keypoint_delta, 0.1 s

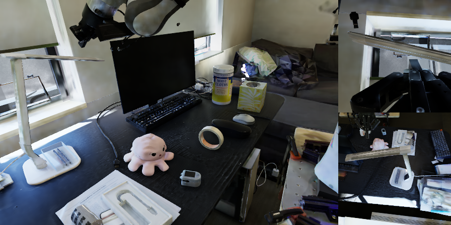R -306 84 754, -63 63 44, -56 2 -83, 0. Camera 496, -2 44 90, 100 5 0

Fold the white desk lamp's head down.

R470509515494487509489487502
